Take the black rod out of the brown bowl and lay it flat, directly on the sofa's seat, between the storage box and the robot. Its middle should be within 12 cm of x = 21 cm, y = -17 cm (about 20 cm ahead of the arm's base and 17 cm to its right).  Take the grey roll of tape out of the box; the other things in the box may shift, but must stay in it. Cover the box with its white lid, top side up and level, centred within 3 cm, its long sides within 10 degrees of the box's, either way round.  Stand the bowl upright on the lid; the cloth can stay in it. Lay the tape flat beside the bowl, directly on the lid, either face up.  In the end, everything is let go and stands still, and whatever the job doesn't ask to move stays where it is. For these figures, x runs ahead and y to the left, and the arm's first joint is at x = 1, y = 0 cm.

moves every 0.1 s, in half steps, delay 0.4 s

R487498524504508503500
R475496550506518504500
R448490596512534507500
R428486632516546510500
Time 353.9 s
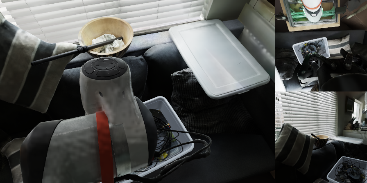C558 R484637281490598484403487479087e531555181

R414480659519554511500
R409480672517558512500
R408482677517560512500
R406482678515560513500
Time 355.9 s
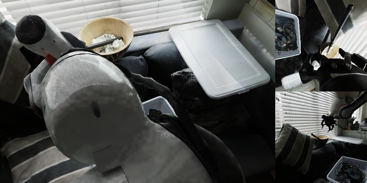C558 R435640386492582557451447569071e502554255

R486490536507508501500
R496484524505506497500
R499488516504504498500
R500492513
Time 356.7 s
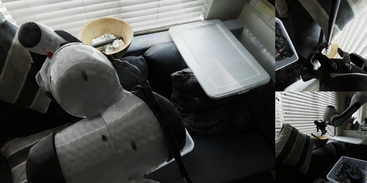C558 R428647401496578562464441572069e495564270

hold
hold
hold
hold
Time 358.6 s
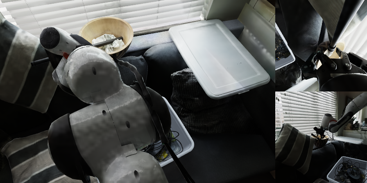C558 R434666416498579562462442572058e493578282

R490496507500494504500
R491500504500496504460
R495504503499498503460
R496504502499498503460
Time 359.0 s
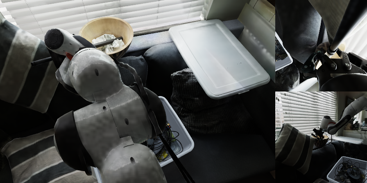C558 R433668421498578563461441571058e492584286

R498502501501498502460
R500500500500500500463
R502502499500500500467
R502502499500500500467
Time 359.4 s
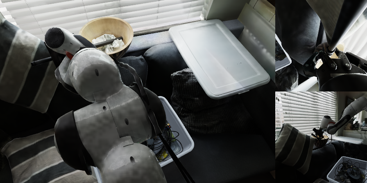C558 R432668421495578563461441571037e492584286

R502502499500500500467
hold
hold
hold
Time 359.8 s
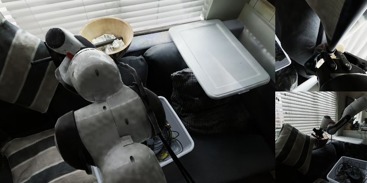C558 R431668422495578563461440570033e492584286

hold
R504486494
R503470488
R506438475499500498490
R510408460497498495490
R524378433490494485490
R540362408483492475490
R554356386478488464490
R564358370476486458490
R562384379477488462490
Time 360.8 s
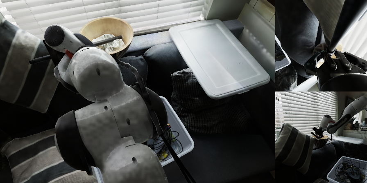C558 R431663421494578563461440570033e493582285

R555410394481490469490
R543446424486494480490
R533474449491496486490
R526488466494498492490
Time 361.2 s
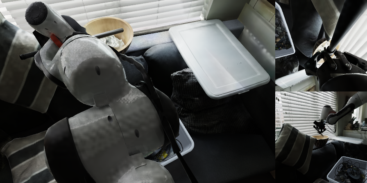C558 R436642409504584555447455572033e496569275

R521492474495500494490
R517488476
R516484479
R513482481
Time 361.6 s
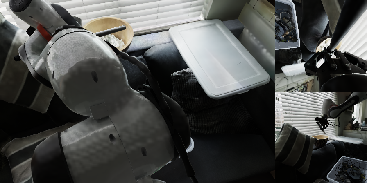C558 R439637402508585551442462572033e497563270

R510484484
R506490488
R502498495
hold
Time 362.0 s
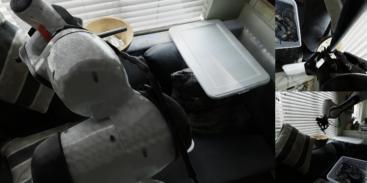C558 R441637401509586550441465572033e498563269

R499506503
R497504504
R498502505
R496500506
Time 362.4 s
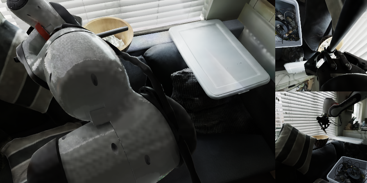C558 R442635399510586549441465573033e498561267

R496500506
R496500506
R496500506
R496500506
R515494504501486497490
R532488502502472495490
R568476498499444489490
R600466487499424483490
R616458478498416481490
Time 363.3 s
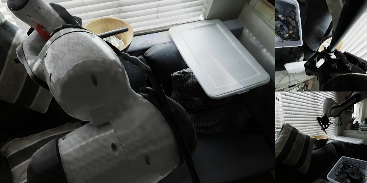C558 R442636399510586549440466572033e499561267

R594464470499434483490
R587466463500432482490
R552478464500448487490
R557478466499440485490
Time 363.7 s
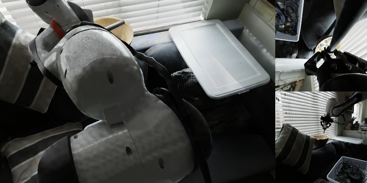C558 R452633401500587549419471551033e504558264

R549482472501452488490
R566476475500442487490
R556480478501454488490
R575476475499442485490
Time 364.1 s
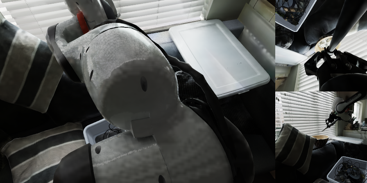C558 R464628399491588547406478525033e510554259

R587474469498432481490
R570478471498442486490
R583480469499438485490
R590484466499430485490
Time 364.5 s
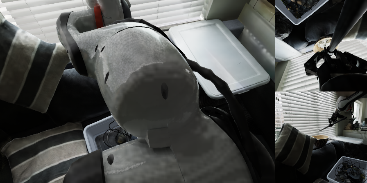C558 R472626398485588544402482502033e513552256

R604494457500422487490
R616502455501420488490
R620516449503424492490
R620528445502428495490
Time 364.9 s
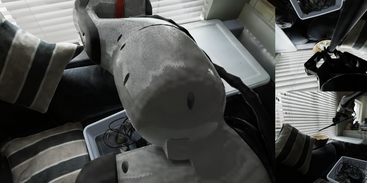C558 R485623394478590537406490467033e517551253

R620546436504432498490
R621562429503436501490
R623582419504442505490
R623596414503446507490
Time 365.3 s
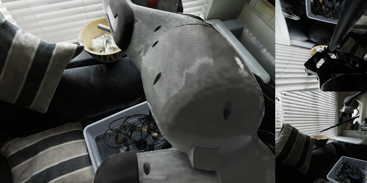C558 R504625388469591526426494433033e521550252

R622612408503450512490
R622624404502454514490
R622632402502456519490
R622636402503458521490
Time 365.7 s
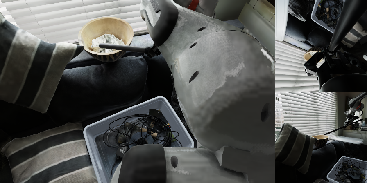C558 R523636378461591517450495413033e526551251

R622638402503460521490
R620638403504460522490
R618638404502460523490
R619636405501458521490
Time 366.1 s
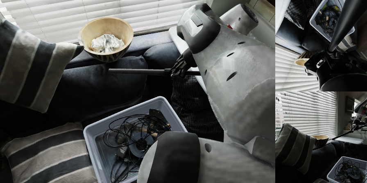C558 R540652365454588509470494405033e532552253

R624636407501458521490
R628636410501456520490
R624638412501458520490
R618642413498460519490
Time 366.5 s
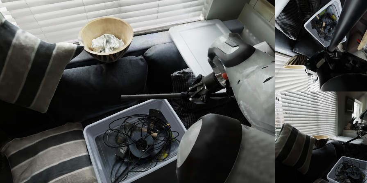C558 R561676348443582500492495400033e546560258

R601646414497464517490
R587648414497468517490
R568650414498472514490e589624506
R554650414497476512490e584620495
